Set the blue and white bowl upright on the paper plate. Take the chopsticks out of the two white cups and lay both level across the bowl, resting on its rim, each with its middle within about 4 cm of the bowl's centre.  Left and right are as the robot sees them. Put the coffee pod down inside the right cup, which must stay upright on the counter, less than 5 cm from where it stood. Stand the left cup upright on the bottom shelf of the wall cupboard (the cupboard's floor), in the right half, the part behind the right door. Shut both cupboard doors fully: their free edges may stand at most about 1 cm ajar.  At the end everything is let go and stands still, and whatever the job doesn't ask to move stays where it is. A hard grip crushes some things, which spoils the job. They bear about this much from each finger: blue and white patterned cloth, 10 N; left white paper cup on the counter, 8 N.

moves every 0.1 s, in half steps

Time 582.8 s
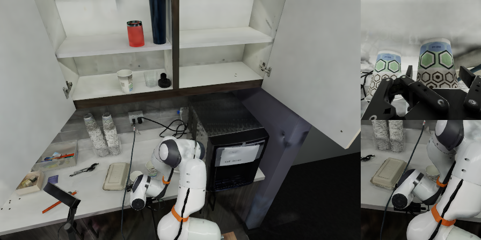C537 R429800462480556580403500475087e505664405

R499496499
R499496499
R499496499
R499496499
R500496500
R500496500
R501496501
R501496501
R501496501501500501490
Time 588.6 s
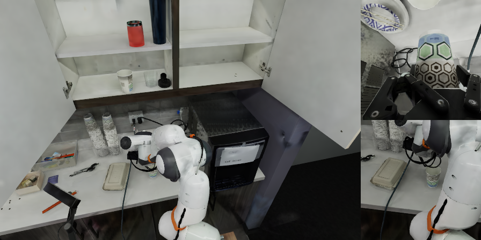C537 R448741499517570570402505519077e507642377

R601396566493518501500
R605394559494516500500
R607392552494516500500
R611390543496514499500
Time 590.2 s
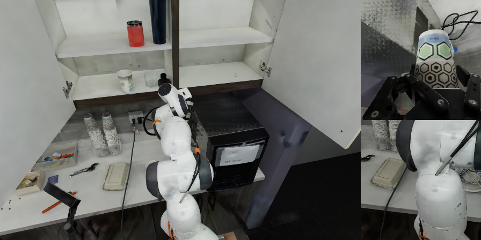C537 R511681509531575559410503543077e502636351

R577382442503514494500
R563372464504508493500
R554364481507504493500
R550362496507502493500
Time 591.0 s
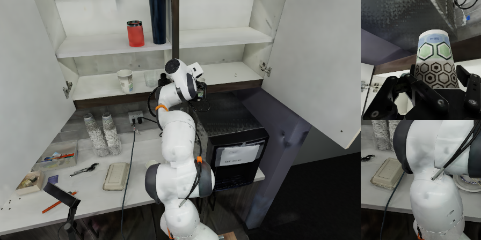C537 R528637505538563567411505546077e503635348

R558380569509488494500
R557412584507482496500
R554440596506478497500
R548462601503474500500
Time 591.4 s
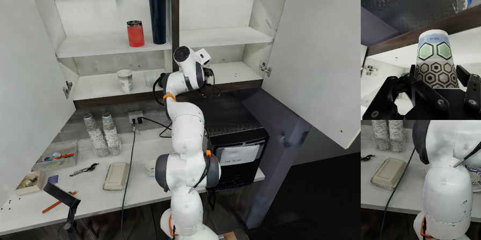C537 R535623515533559574407506537077e509636358

R534480578501480501500
R529492581504478501500
R524502585506474503500
R521506591506470503500
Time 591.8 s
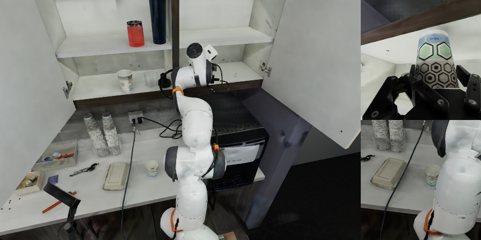C537 R539622526524558578403506525077e516639369

R526512592507466504500
R526512587508468506500
R526510575508470506500
R523506558507476504500
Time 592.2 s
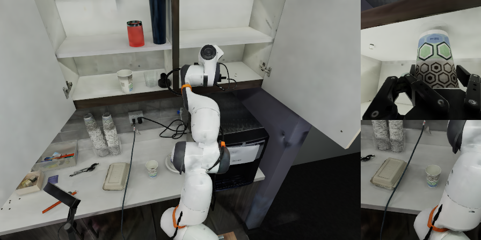C537 R542624536511556582401504511077e522643378

R519500546508480506500
R515498538508482506500
R514498531508484506500
R512500527507486504500
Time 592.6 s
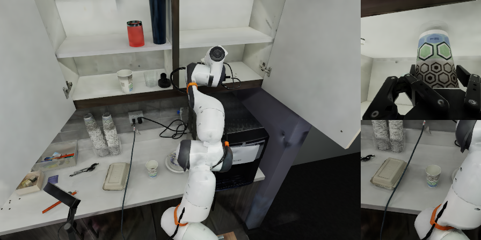C537 R544625542502553585400502501077e526647383

R512500524507488504500
R511502523507488504500
R511502523507488504500
R511502520504490504500
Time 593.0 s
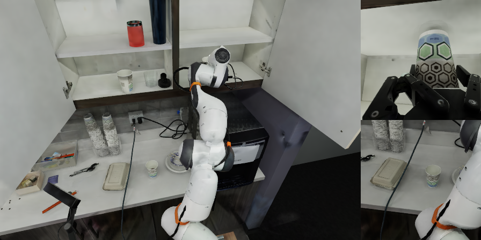C537 R546625545496550586400501495077e528649386

R508502514503494503500
R504500510
R500502506
hold
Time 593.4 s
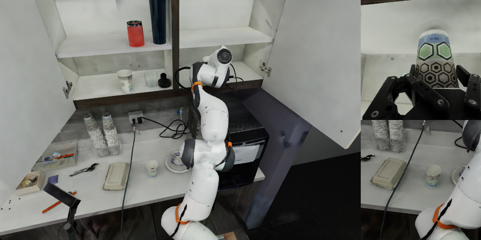C537 R546624546495549587400501494077e529651387

hold
R503504503
R504504501
R503504500
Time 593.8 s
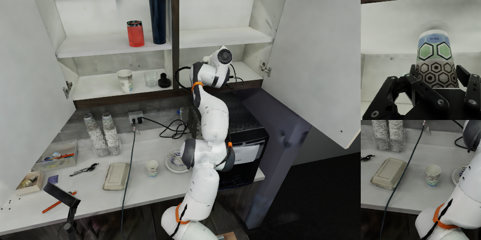C537 R546625547494549587400500493077e530651388

R501502499
hold
hold
hold
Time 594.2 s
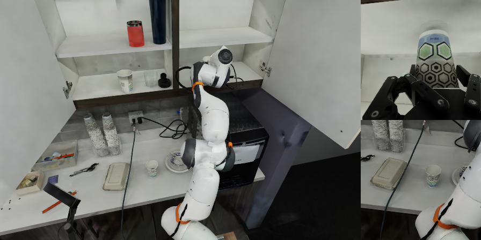C537 R546625547494549587400500493077e530651388

hold
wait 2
R500512503
R500522506
R500522506
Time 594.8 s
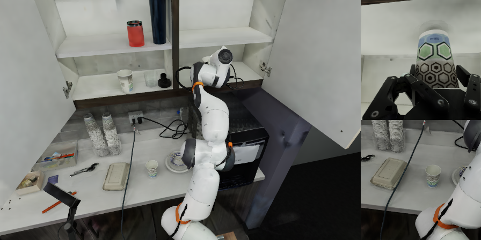C537 R546625547493549587400500493077e530651388

R501528507
R501528507
R500526508
R500520506
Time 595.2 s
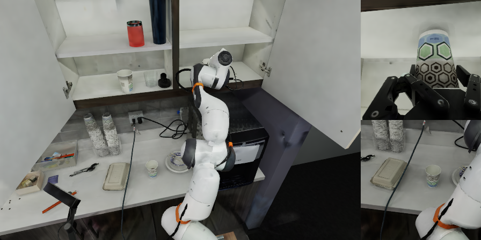C537 R547629548493551586400500492077e530651388

R499518504
R499518504
R499520504
R500520503
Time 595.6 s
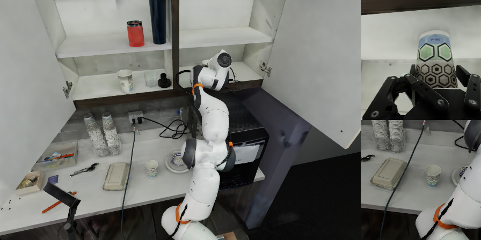C537 R546631549493550586400500492077e531651388

R499518501
R500512500
R500506497
R500502497
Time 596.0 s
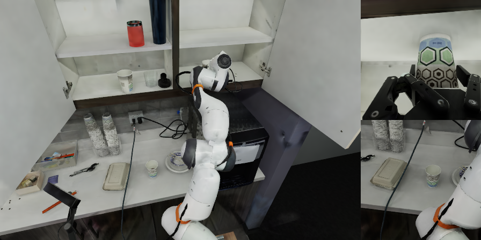C537 R546633550493550586400500492077e531651388

R499502496
R499502496
R500504494
R499504493
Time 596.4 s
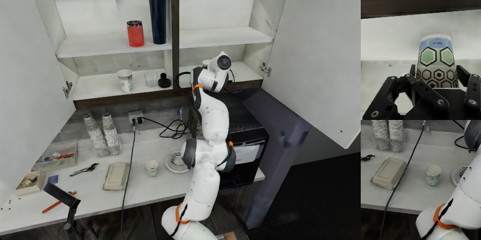C537 R546633550493549587400500492077e531651387

R499502493
R499500493
R500498497
hold
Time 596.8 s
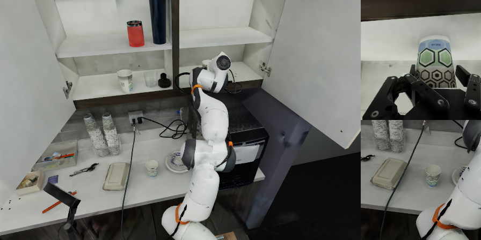C537 R546633549494549587400500493077e530650386

hold
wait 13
R497498503
R497496503
R497498503501498501510
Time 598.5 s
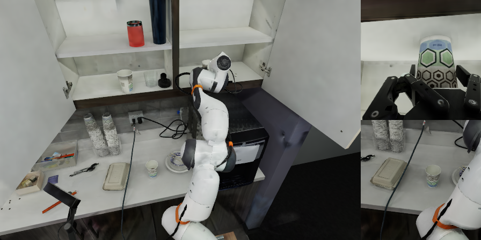C537 R547633549494549587400500493077e530650386

R497498503500500500510
R499500501500500500510
hold
hold
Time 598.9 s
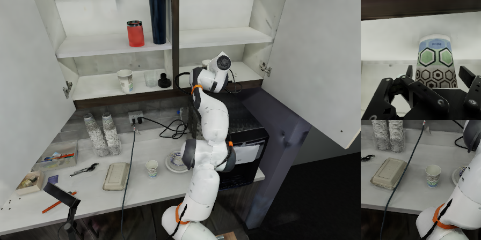C537 R546633549494549587400500493087e530650385

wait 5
R503500469
R505500439
R507500410
R507506412497500494500
R517514403496502496500
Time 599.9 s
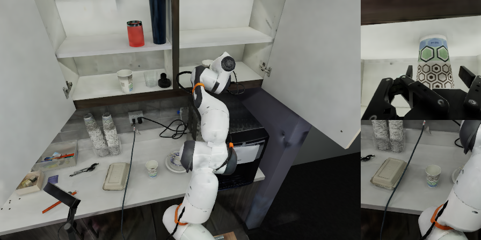C537 R547630543491547588400497491087e529646380

R527522401496502501500
R529526418
R550532454500502508460
R560534490503500517460
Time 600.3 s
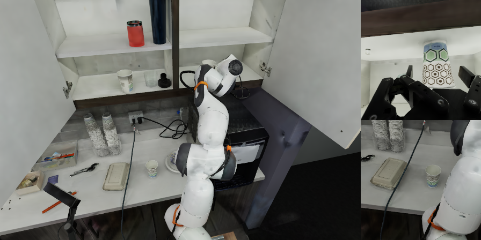C537 R552629534489546588401494491087e525641371

R569534517507496524460
R582530529511492531460
R589518537515486536460
R567506529515486530463
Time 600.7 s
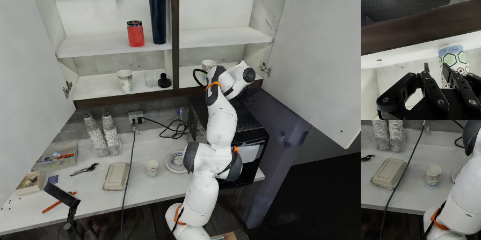C537 R563634536482541589403480489032e532644374

R566498519518482533478
R563492511519480537493
R562490495522478543500
R568490484522478546500
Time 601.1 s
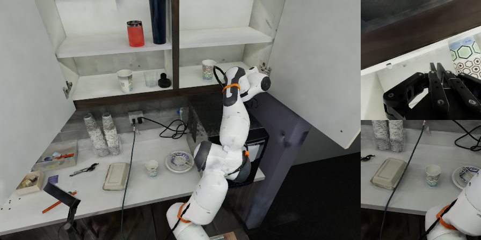C537 R574636538466528590410461479009e544651378

R568494467523478547500
R564498457522478548500
R556506446521480547500e551516472
R550516437519480548500e543510464
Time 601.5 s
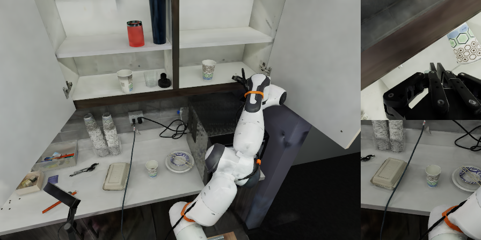C537 R584637534454511588423445467009e553655377

R541530430515482547500
R534546426508484545500
R519544442504490533500
R512544438502490531500
